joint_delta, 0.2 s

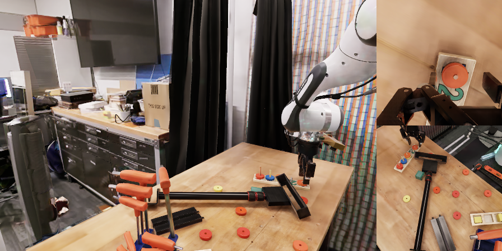R joints -37 22 -11 -122 8 142 -85, 389 -424 39, 0 0 -100, -53 85 0, 58. Camera 153 463 475, 68 -69 -25, -72 -70 -2

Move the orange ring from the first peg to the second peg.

R496516503506505510496499
